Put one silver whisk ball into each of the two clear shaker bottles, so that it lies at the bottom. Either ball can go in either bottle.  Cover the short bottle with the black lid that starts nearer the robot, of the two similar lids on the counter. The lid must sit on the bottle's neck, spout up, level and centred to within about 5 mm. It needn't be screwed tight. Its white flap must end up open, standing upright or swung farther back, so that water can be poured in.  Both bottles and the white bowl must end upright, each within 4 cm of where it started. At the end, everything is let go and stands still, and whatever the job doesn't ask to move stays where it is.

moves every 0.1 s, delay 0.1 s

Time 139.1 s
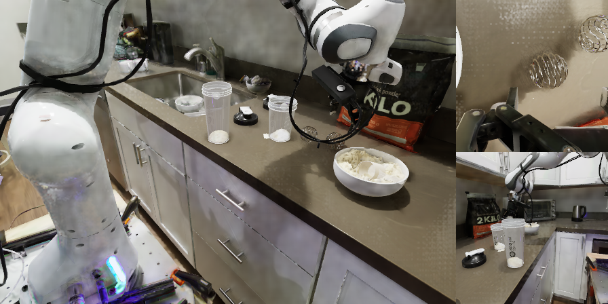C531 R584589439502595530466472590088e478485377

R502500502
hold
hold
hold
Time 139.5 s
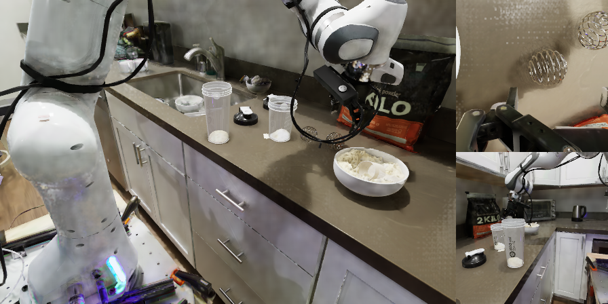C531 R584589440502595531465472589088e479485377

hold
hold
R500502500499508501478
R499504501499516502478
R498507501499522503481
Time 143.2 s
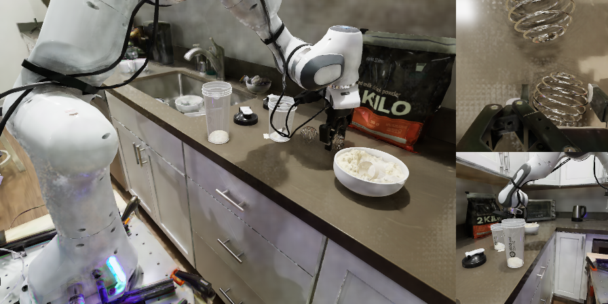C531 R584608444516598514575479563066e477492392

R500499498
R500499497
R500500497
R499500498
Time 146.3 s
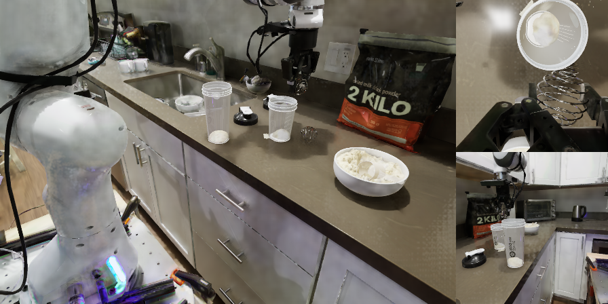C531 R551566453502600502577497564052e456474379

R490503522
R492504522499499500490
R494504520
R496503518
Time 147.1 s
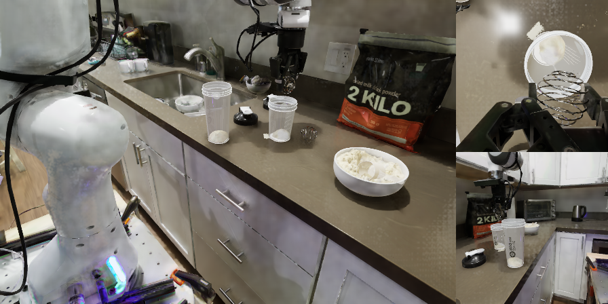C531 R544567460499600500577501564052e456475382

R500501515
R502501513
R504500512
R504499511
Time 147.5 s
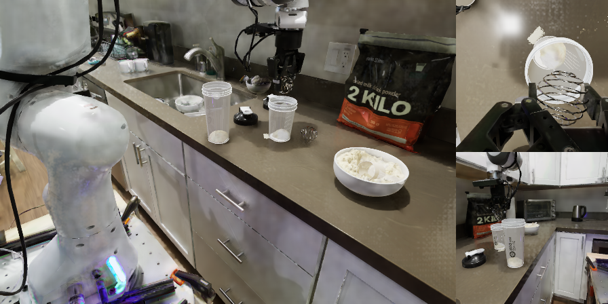C531 R542568461499600499577501564052e456475382

R505499511
R504499511
R504500509
R503501507
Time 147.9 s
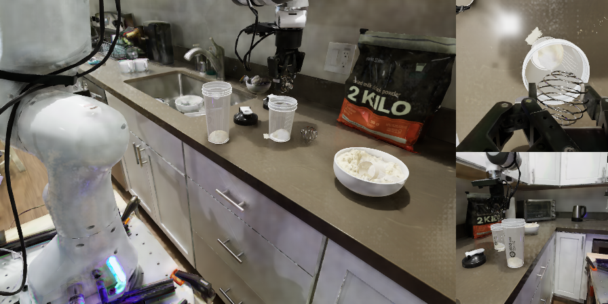C531 R543568462500600500577500564052e456476383

R502501504
R501500502
hold
hold
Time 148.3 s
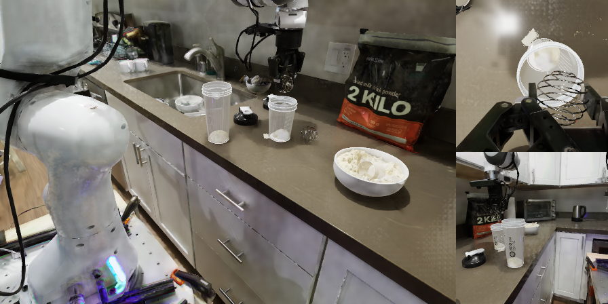C531 R544568464500600499577500564052e456476384

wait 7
R498509498
R497519497
R497526497
R499528499
R500522501
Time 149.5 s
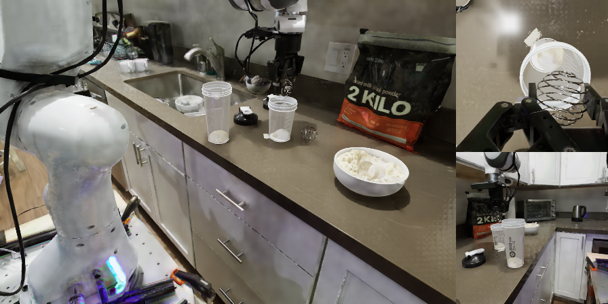C531 R543572462500600499577501564052e457477384

R501520503
R501518503
R501517503
R501514503
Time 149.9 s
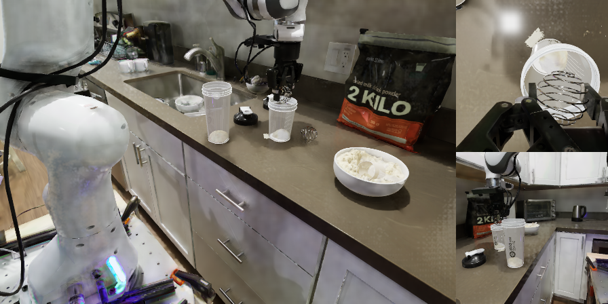C531 R543576462500600498577501564052e457477385

R501513504
R501513504
R501514504
R501515504
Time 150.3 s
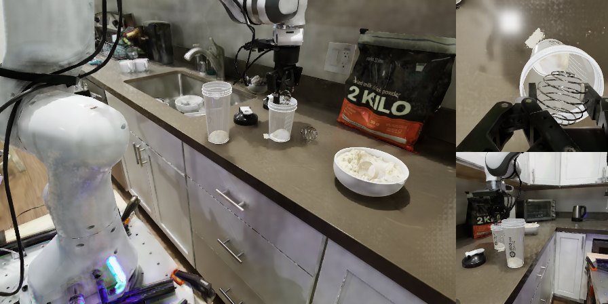C531 R543579462500600498577501564052e457477386

R501513504
R501510504
R501507504
R501506504
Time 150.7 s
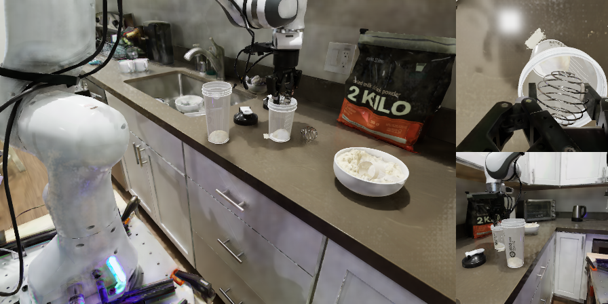C531 R543581462501600498577501564052e457478386

R501505503
R501504502
R501502501
hold
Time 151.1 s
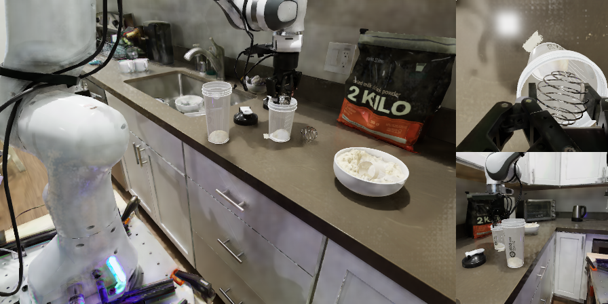C531 R543582463500600499577500563052e458478386

hold
hold
hold
R500499500500499500514
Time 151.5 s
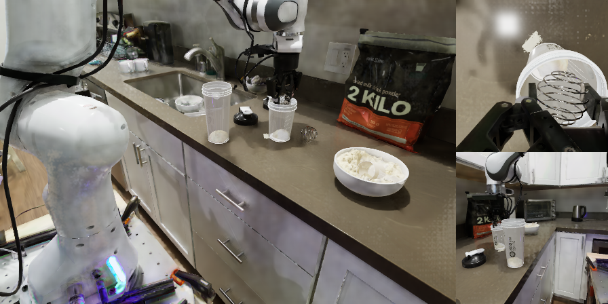C531 R543583463500600500577500564052e458478387

R500498500
R500498500
R500497500500500500496
R500497500
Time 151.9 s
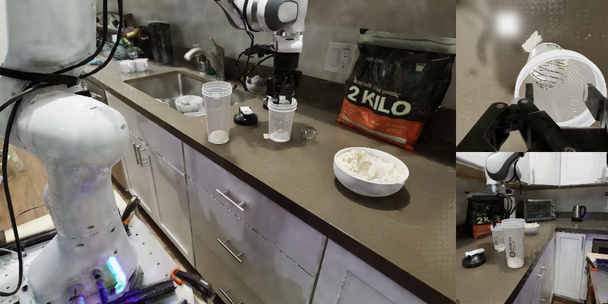C531 R543583463500600500577500564058e458478386

R500498500
R500498500
R500498500
R500498500
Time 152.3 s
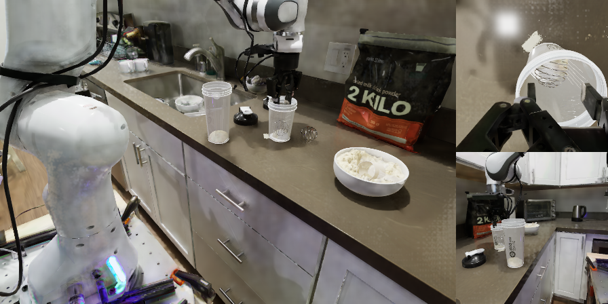C531 R543582463501600500577499564054e458478386

R500500500
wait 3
R500488500
R500476500
R509467488504499501500
R517463474508498502500
R523477462510497503500
R523494455511497503500
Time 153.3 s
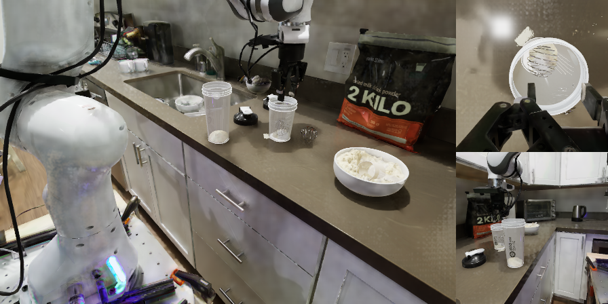C531 R548574461501600506576495565054e458477383

R516507460509497503500
R515522472510497502500
R515529484510496501500
R515532491509497501500
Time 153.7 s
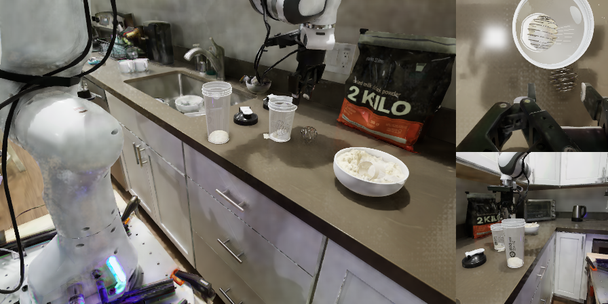C531 R556576450497598518574490567054e460475378

R513526495506498500500
R514522499504498500500
R514518503504498500500
R515515505504498500500
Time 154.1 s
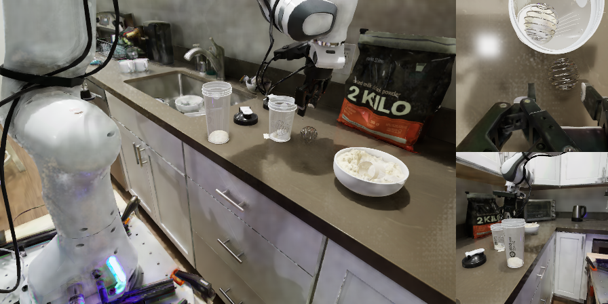C531 R559581448496597524573487567054e463477379

R516513505503499500500
R516511505502499500500
R515510506502499499500
R514510506
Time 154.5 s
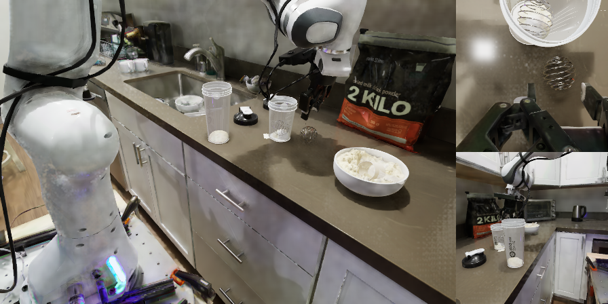C531 R562584449495596528572484568054e465478380

R513510505502499500500
R513510505
R511509504
R508507503
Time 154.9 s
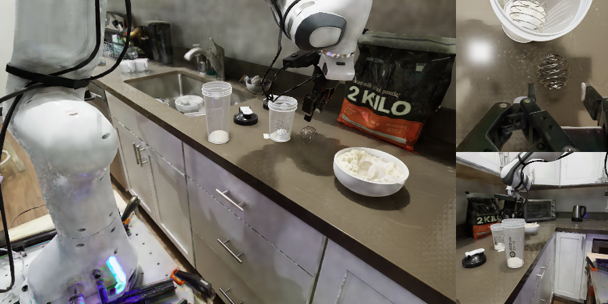C531 R565586449495595530571483568054e468480381

R505506503
R503504503
R503504503
R503504502
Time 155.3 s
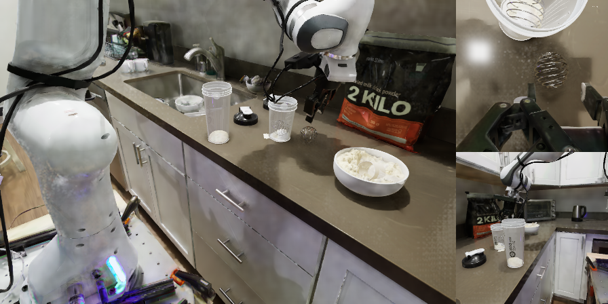C531 R566586450495595530571482568054e468481382

R502504502
R501503501
hold
hold
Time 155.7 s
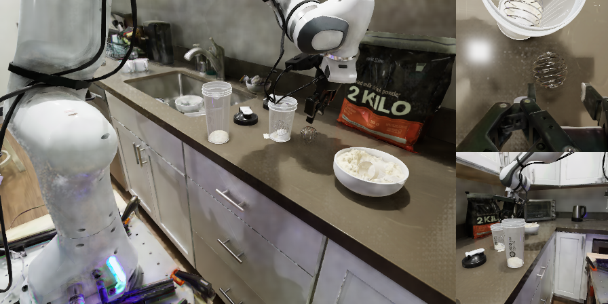C531 R567587450495595530571483568054e469481383

hold
hold
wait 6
R498514504501500500512
R498526508501500500512
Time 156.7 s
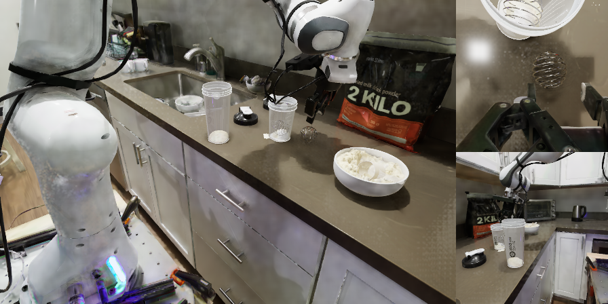C531 R567587451495595530571483568055e469482383

R498535509500500500509
R501539509
R503536509
R504530508
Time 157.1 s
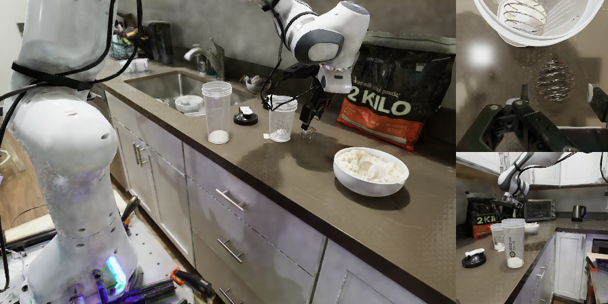C531 R565595453492595530571484568066e471484385

R505523507
R505518506500501497500
R506514505501501497500
R506512505501501497500
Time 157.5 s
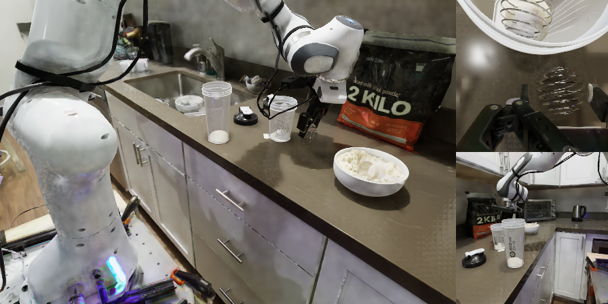C531 R564603455492595530571484568066e473487388

R506512504
R505512504
R505513504
R505511503
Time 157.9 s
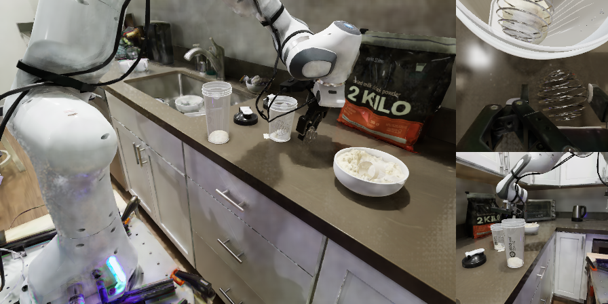C531 R564605456492595530572484568066e474488389

R506508502
R506505502
R506503502
R506503502
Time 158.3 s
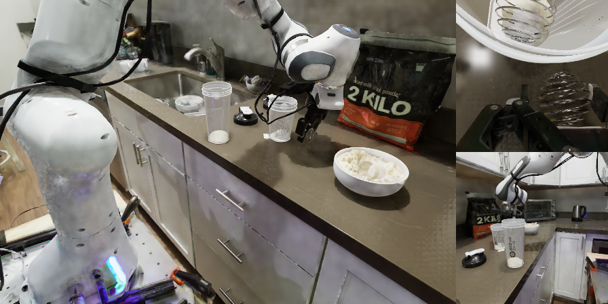C531 R564606456492595530572484568066e474488389

R506503502
R505503501
R503503500
R502502500
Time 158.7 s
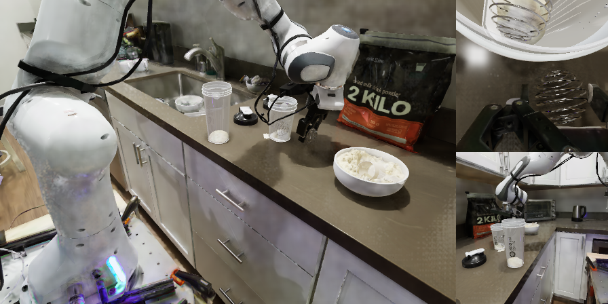C531 R565607456494595531571482568066e475489390

hold
hold
hold
hold
R500499500500500500460
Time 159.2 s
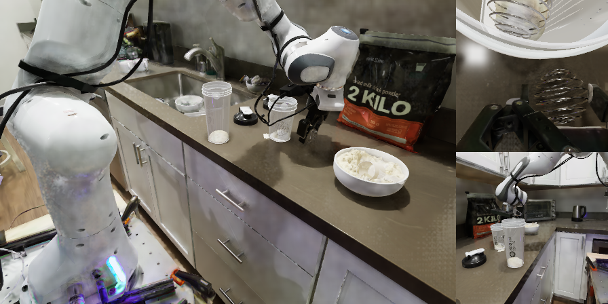C531 R566607456495595531571482568066e475489390

R499499500500500500460
R499499500500500500460
R499499500500500500460
R499500500500500500460
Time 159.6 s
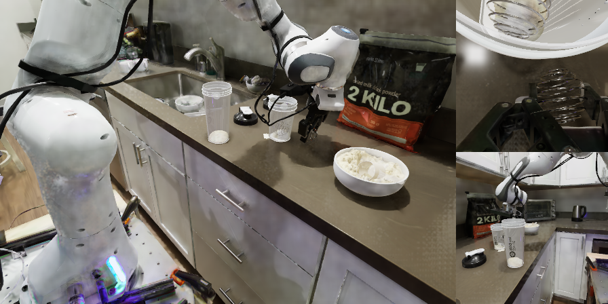C531 R566607457495595531571482568051e475489390

R499500500500500500460
R499500500500500500460
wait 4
R495484486498501500490
R491469473497502500490
R478459458495504500490
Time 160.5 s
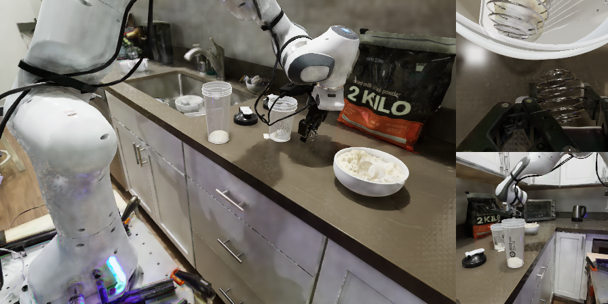C531 R566606456496595531572481567051e473487388

R463453447493506501490
R447448450492507502490
R452461464494506503490
R447459469494506503490
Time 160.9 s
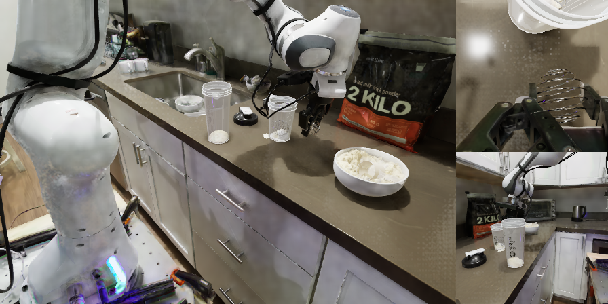C531 R560593444499596527574483565051e465479380

R445458475493507503490
R441452478491508503490
R437446487492508502490
R437442492492509502490
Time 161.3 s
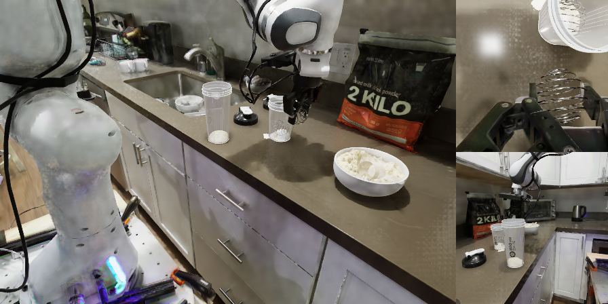C531 R549582441499598522578487562051e455472371

R437444498492509502490
R438446503492509501490
R440452509491509501490
R441456513491509500490
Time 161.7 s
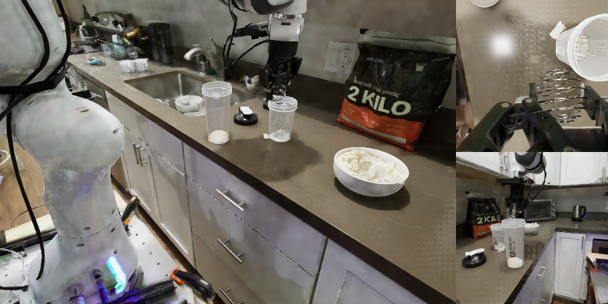C531 R532565444499599517582491557051e444467360

R447466513491509500490
R455474513491509500490
R462479512491508500490
R464486512491508499490
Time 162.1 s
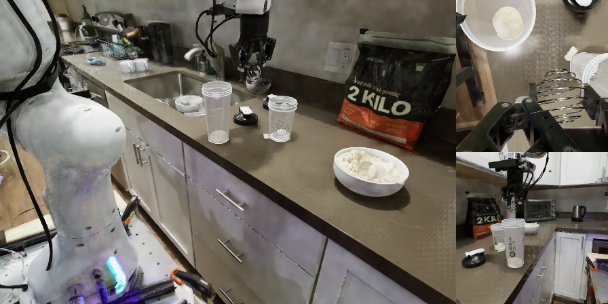C531 R513554452499599511585495552051e438466355

R464491513491508499490
R466494512492508499490
R476496506493506499490
R481498501494506499490
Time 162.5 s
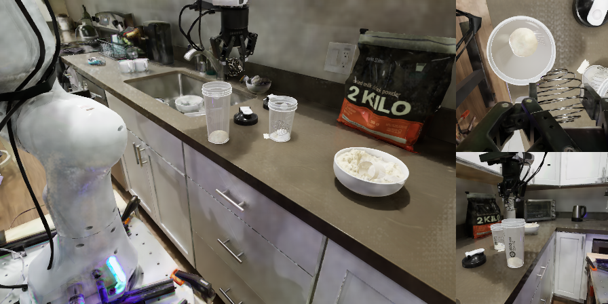C531 R503553458498600508587498549051e436466355

R484500497494506499490
R485501496494506498490
R486501496494505498490
R488502495494504498490
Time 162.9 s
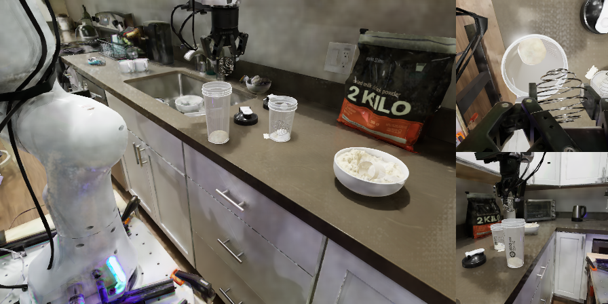C531 R497553460498600505589499546051e435466355

R490502493495504498490
R492502492495504498490
R493502492495504498490
R493502492495504498490
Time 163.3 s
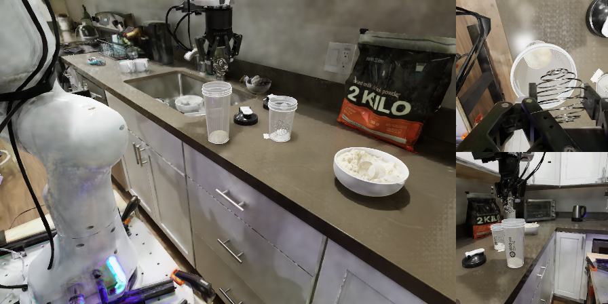C531 R492554461498600504589500545051e435466356

R493501492495504498490
R496501491495504498490
R499500491496503498490
R501500490496503498490
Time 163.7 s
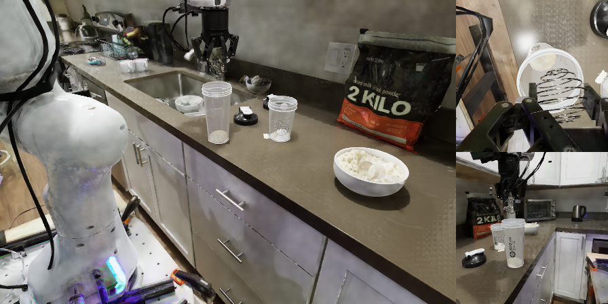C531 R490555462498600503590500544051e435466356

R502499490496503498490
R502499490496503498490
R502499490496503498490
R502499492497502498490
R501498495
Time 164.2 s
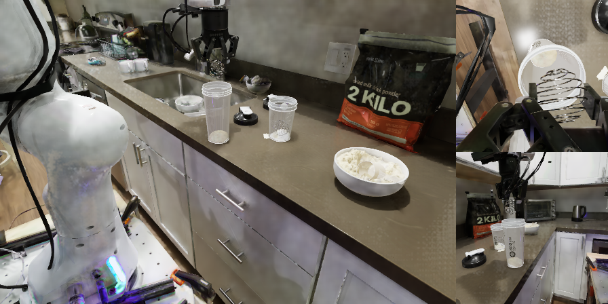C531 R491555461499600501590500543051e435466356

R501498497
R500498498
hold
hold
